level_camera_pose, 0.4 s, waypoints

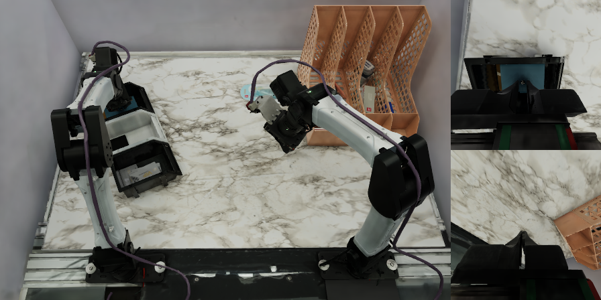R 166 841 477, -22 96 17, 59 0 81, 3. L -345 903 668, -23 84 49, 90 -1 43, 19. Camera 955, 0 87 49, 100 0 0
R541710369478596517559500581003 L414726417477584549590499543019

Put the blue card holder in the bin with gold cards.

L414728416478586547590499543000
